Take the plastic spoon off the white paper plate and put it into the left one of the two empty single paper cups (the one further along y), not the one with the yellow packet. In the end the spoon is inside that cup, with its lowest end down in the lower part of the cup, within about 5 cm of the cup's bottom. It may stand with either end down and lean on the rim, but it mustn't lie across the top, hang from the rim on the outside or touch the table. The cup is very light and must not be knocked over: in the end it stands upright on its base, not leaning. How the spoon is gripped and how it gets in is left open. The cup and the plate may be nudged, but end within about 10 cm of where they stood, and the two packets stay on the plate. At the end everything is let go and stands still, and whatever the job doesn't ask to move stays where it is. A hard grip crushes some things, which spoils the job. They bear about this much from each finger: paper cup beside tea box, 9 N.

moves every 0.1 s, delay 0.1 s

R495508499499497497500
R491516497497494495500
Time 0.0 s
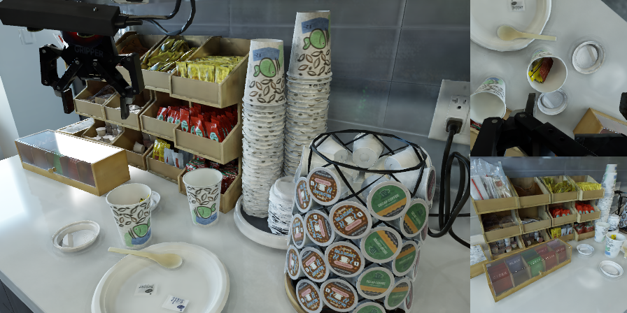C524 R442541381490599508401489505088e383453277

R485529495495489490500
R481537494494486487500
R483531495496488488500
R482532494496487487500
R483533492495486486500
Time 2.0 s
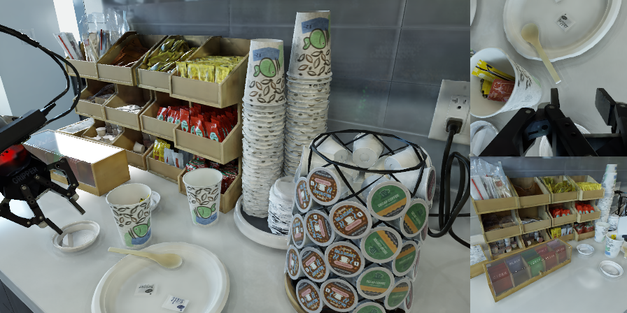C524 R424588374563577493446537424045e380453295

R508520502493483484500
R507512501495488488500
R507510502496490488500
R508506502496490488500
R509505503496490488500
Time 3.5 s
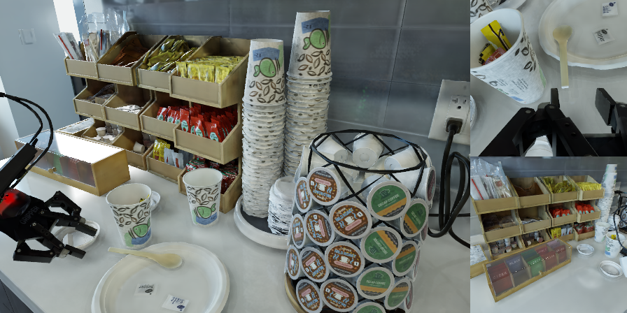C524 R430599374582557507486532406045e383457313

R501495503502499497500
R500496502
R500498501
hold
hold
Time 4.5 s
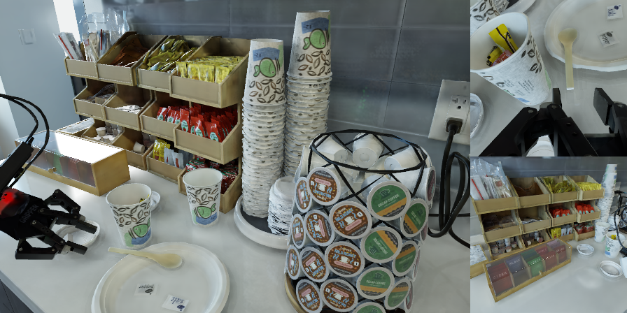C524 R430598375584554509488535407036e383458313

R521515502499502501493
R520515504
R518515505
R517514505
R515512504
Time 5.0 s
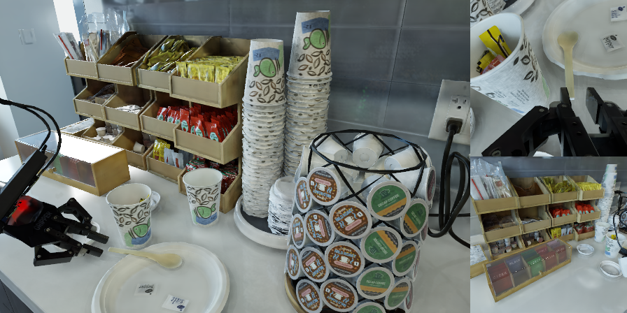C524 R436601375584553509488534407025e386460317

R513511504
R512510504
R512510504
R512510504500502503500
R510508503500502503500
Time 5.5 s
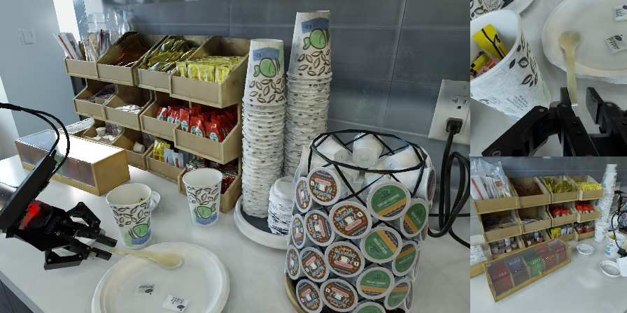C524 R440604376585553508488534407025e388461320

R508507503500501503500
R505506503
R504505502
R504505502500501503500
R504504502500501503500
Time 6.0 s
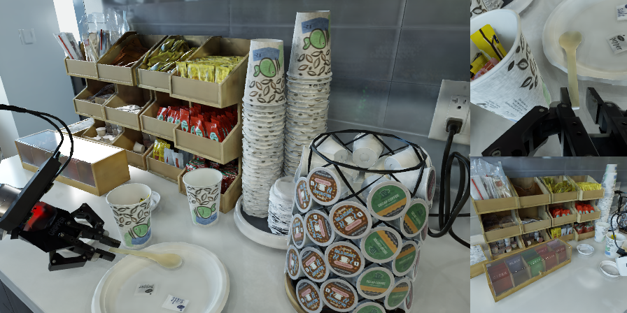C524 R441605376585553508488534407025e389462322

R503504502500501503500
R502504501
R501503501
hold
hold
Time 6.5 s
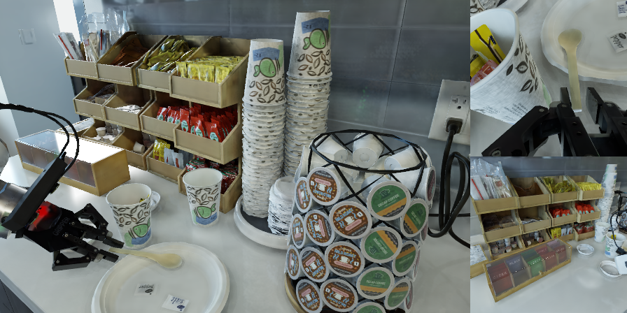C524 R442606376583555507486535407025e390462322

hold
hold
hold
R500499500499500500475
R500499500499500500475
R500499500499500500479
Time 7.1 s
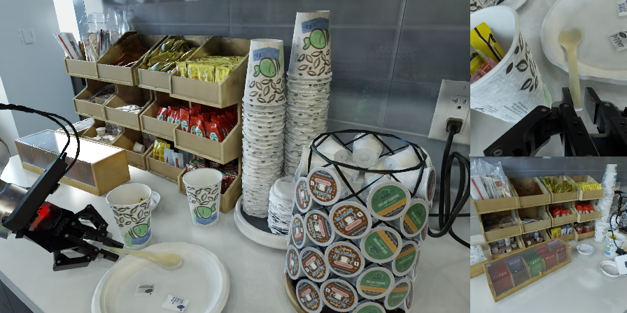C524 R442606376583555508486534407012e390462322

R500499499500500500489
R500499499500500500490
R500499499500500500490
R500499499500500500490
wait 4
R498486494
R497474488
R497451482
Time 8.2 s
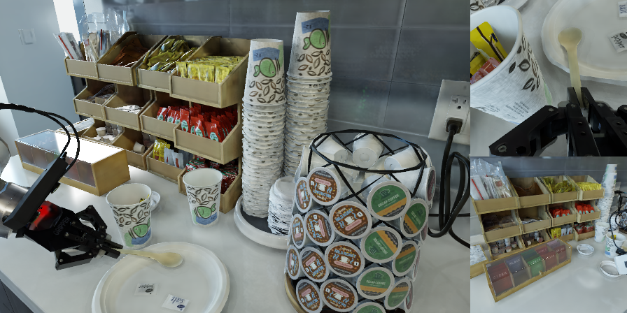C524 R442605376583555508486533407010e389461320

R496431476
R498420481503503502490
R500416486506505505490
R504423497510508510490
R507433505513510514490
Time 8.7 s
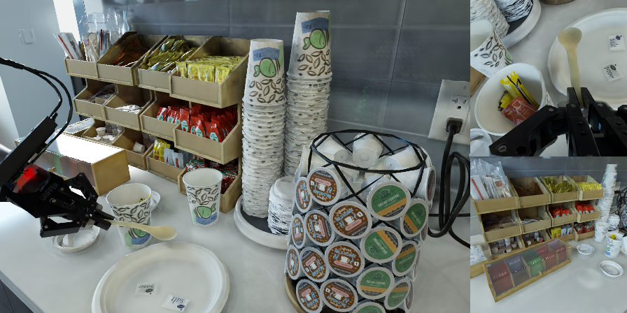C524 R442581374581559505480535409010e382454297

R511444512515512516490
R514452519516513517490
R517460525515514517490
R519465529515514518490
R520470529514514518490
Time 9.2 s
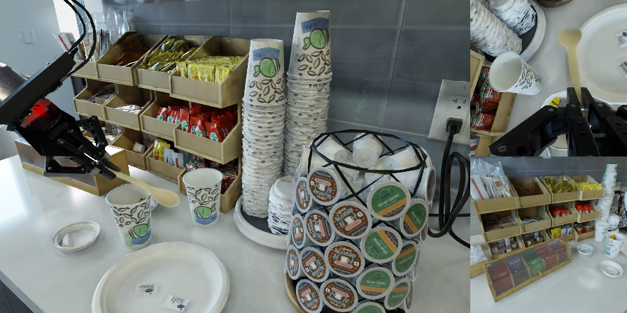C524 R447562382568573507457547422010e378453280

R521474529514514518490
R522478526514514518490
R521482525513514518490
R522487523513514519490
R522490523513514519490
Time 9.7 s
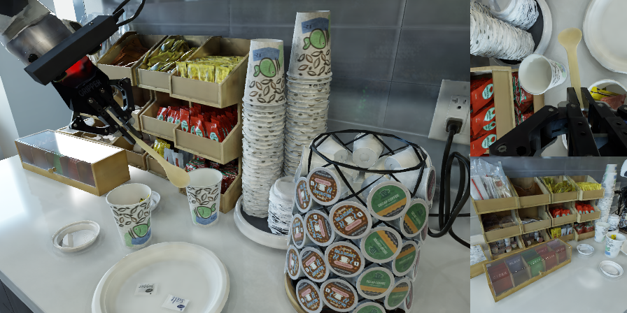C524 R456550390551585513434549442010e381453279

R522493522513514519490
R521495522512514519490
R520497520512514519490
R519499519512513518490
R512503516508509513490
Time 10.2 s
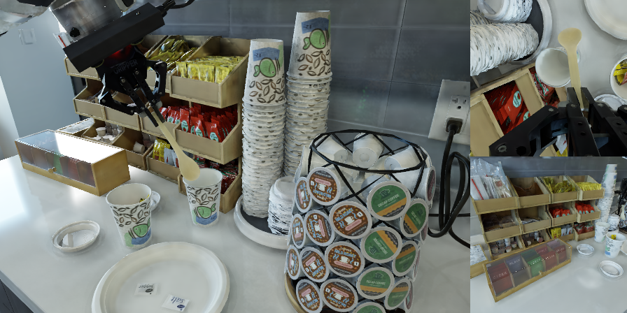C524 R466545394534591524415540466010e385453282

R511505513507508512490
R508506513506507512490
R507506512506507513490
R504507511504505510490
R503508510503504508490
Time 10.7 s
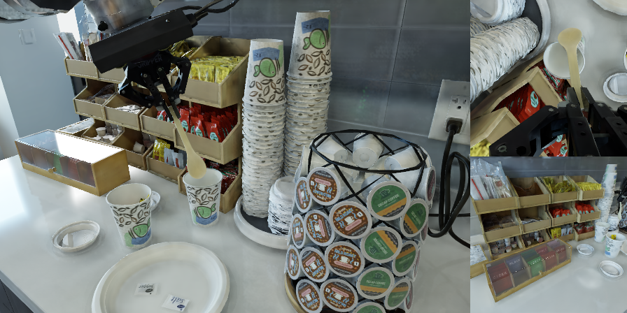C524 R472543396525592530408532479010e388453284

R501509509503503508490
R501509509504504508490
R502508508504504509490
R502508508504504509490
R500508509502503507490
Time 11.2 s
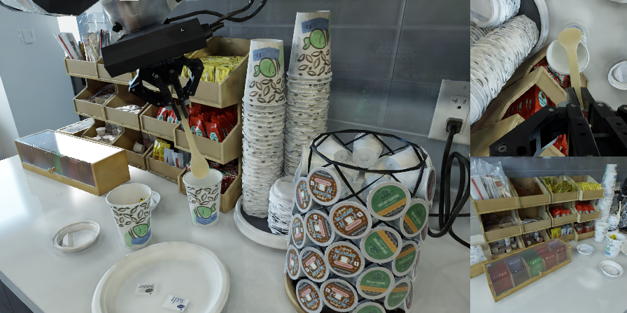C524 R476543396519591536404525488010e389453285

R497508509501501505490
R494508510499500503490
R492509510499499503490
R492509510499499503490
R492509509498499503490
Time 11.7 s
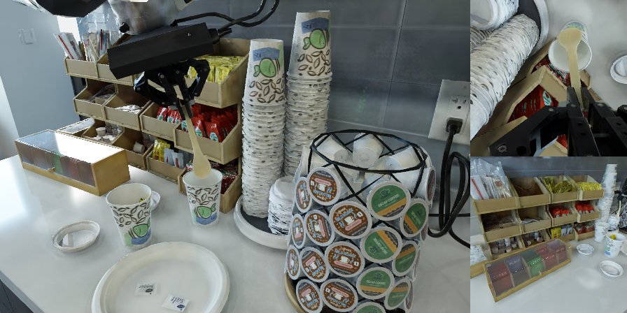C524 R477544396517591538403523490010e390453286

R494508507
R496505505
R498502501
hold
R498499497
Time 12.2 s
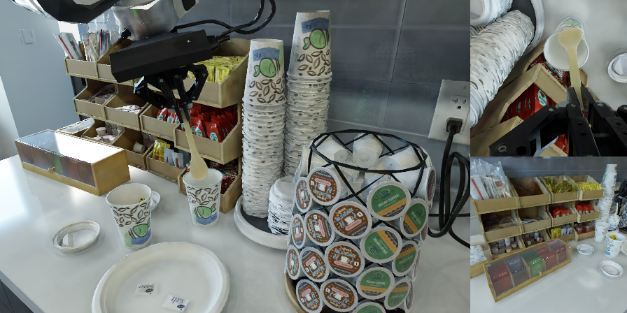C524 R476546399516592537403522489010e391453289

R498499497
R498499498
R498499498
R498499499
R498499499
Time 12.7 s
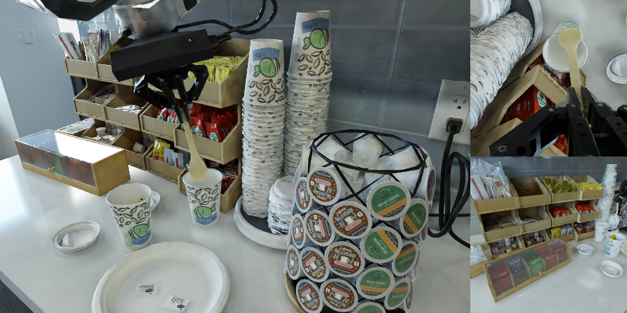C524 R475546398515592536403521489010e391453290

R498499499
R498499499
R498499499
R498498509501499499490
R498497519501498499490
R498501533502496498490
R500507544502495498490
R504511539501495497490
R508526532500496496490
R511539525500496495490
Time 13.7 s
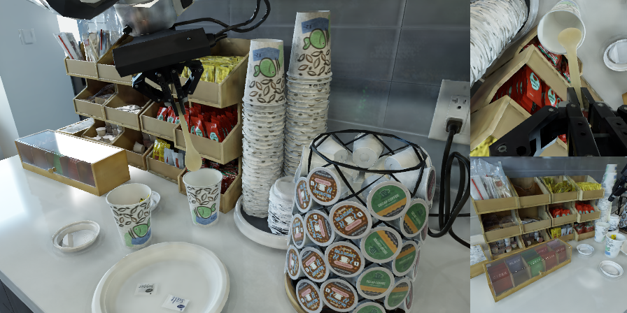C524 R472545407513591539403520484010e392454294

R511536518500497495490
R510541513500498495490
R509543510500498496490
R507534508500499496490
R507535506500499496490
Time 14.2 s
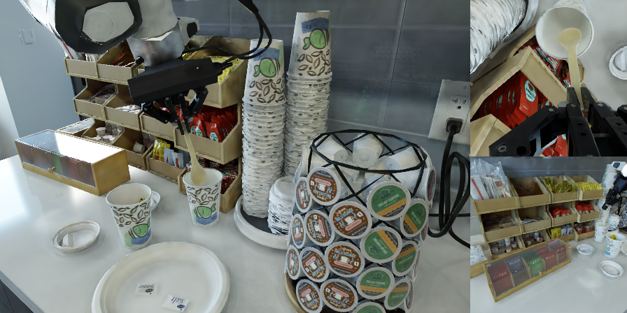C524 R473559412512591539404521480010e394456305

R506533504501500496490
R506531503501500496490
R506526502501500496490
R507523501501502497490
R507520501501503498490
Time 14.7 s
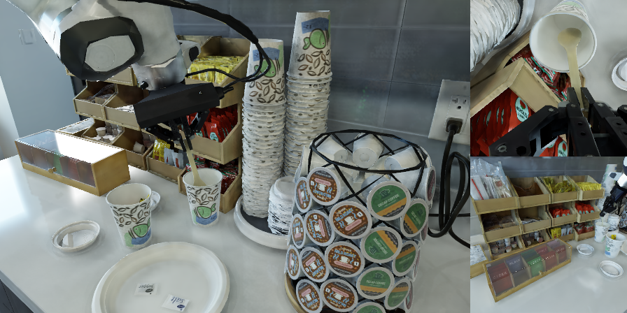C524 R473567413512591539405522479010e394458310

R507519500501504498490
R507518500501504498490
R507518499501505498490
R507518499501505498490
R507518499501505498490
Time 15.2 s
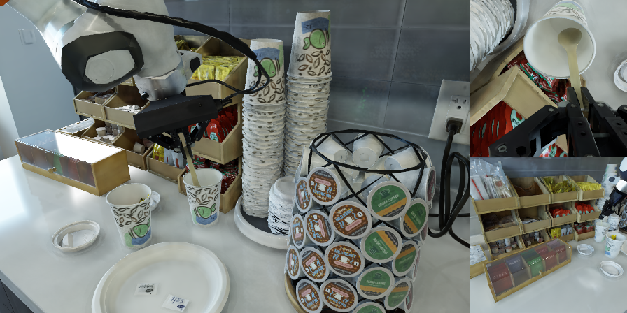C524 R473572413512591539403520483010e395459313

R507515499501504498490
R508512498500503498490
R508509498500502497490
R508507498500502497490
R507507499501502497490
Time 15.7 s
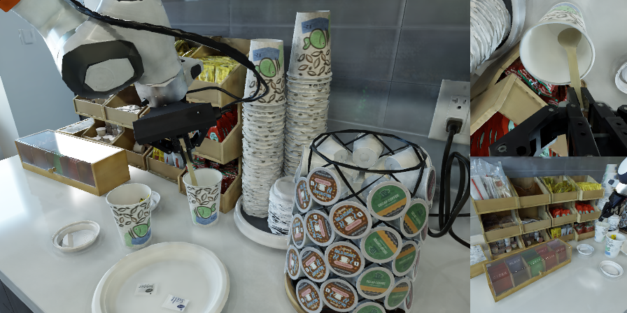C524 R473574413512591539403519485010e395460314

R507507499501502497490
R506507499
R504506499
R502503499
hold
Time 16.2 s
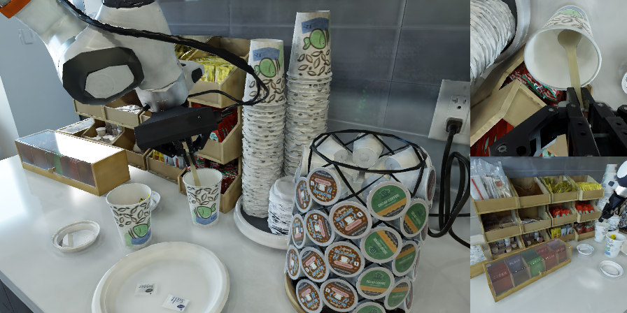C524 R475576413515591539403522488010e396460315

hold
R499498500
R499498500
R499498500
R499498500
R499498500
R499498500
R499498500
R499498500
R499498500500499500526
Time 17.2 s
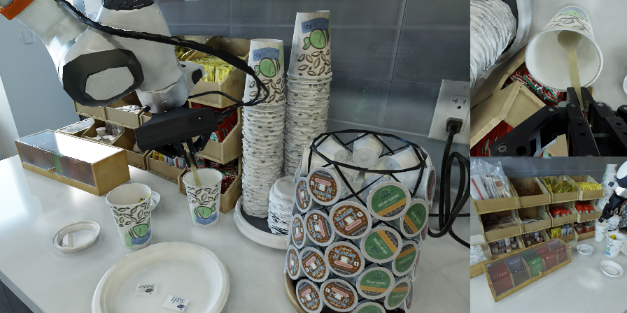C524 R475576413516591539403522487010e396460316

R499497500500499500526
R498493499500500500539
R498490497500500500530
R496472492499500501540
R494456486499500501532
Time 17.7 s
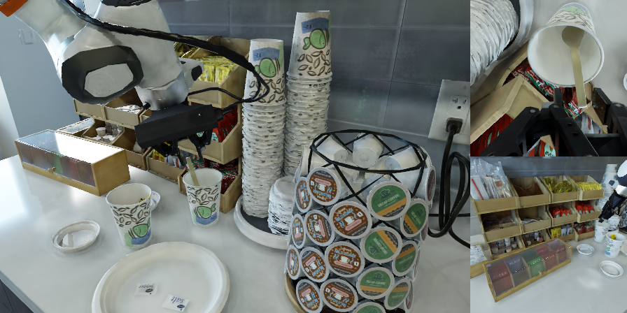C524 R475573413516590541404523487043e395459314

R491441480498501502540
R488432476498501503532
R487451478498501503523
R489473483498502503514
R492495487498502502505
